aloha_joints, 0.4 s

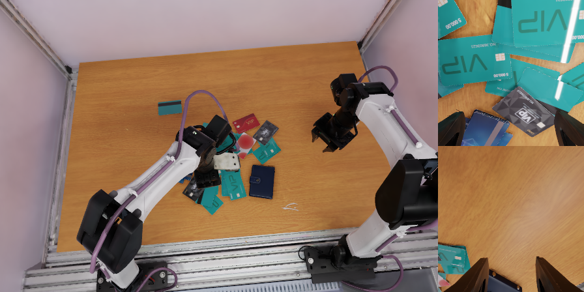R joints -2 108 86 -74 -8 52, 328 -292 93, -11 14 -98, -82 -58 1, 37. L joints -40 110 85 -62 3 44, 279 59 76, 0 -6 -100, -100 -9 1, 75. Camera 68 32 864, 34 -1 -94, -9 -100 -2
[-0.697, 1.928, 1.485, -1.080, 0.050, 0.774, 0.80, -0.035, 1.886, 1.497, -1.284, -0.138, 0.911, 0.40]

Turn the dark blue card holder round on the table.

[-0.851, 2.022, 1.615, -1.117, 0.011, 0.168, 0.91, -0.035, 1.886, 1.497, -1.284, -0.138, 0.911, 0.40]
